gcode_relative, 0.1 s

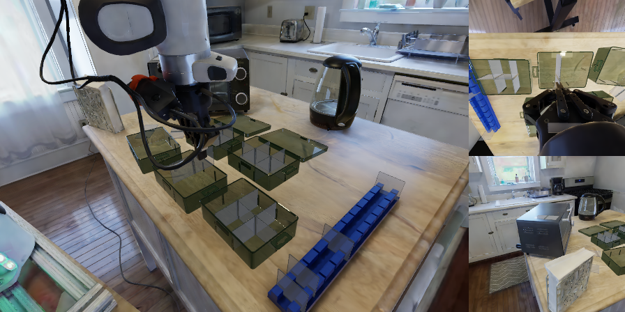R 356 -251 99, 6 2 -100, 33 94 4, 2. Camera 9 -560 384, 71 45 -54, 52 -85 -4

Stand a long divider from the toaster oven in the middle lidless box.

G91 G1 X-0.4 Y0.1 Z-1.6 A0.3 B-0.2 C0.0 S0.2
